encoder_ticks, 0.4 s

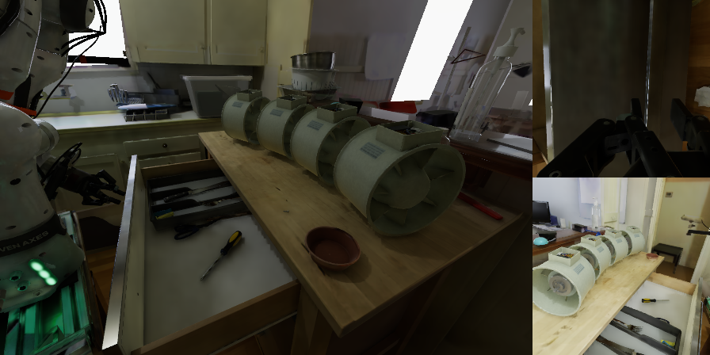R joints 31 30 49 -153 -77 101 80, 189 233 -109, 72 -40 -57, -57 14 -81, 34. Camera 141 -597 321, 60 66 -45, 75 -66 3
2398,2392,2601,310,1175,3202,2959,34

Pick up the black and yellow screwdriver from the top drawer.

2249,2115,2773,284,1451,3313,2747,41
